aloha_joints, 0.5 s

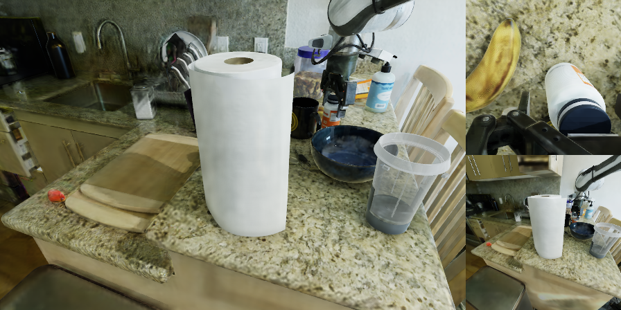R joints 0 28 -11 -87 7 113 -74, 677 -101 62, -2 1 -100, -87 50 2, 88. Camera 272 575 383, 67 -51 -53, -62 -79 -2
[0.006, 0.485, -0.198, -1.522, 0.123, 1.972, -1.294, 1.00]

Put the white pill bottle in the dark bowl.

[0.010, 0.467, -0.198, -1.564, 0.122, 2.018, -1.297, 1.00]
